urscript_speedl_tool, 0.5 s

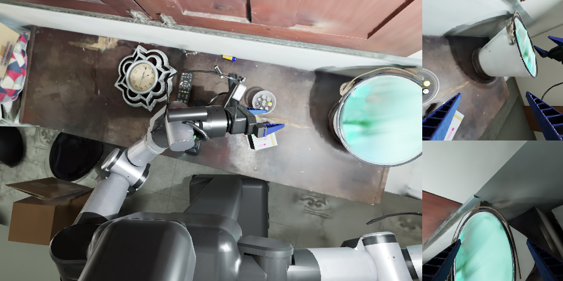R 461 753 -4, -18 52 84, 65 70 -30, 103. L 39 807 33, 89 43 12, 44 -79 -42, 103. Camera 1038, -17 98 -4, 98 17 0

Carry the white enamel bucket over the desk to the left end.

speedl(in_tool([-0.084, 0.027, 0.087, 0.11, -0.02, 0.11]), a=5) # right
rq_move(0) # right
speedl(in_tool([0.000, 0.010, 0.006, 0.00, 0.00, 0.00]), a=5) # left
rq_move(0) # left
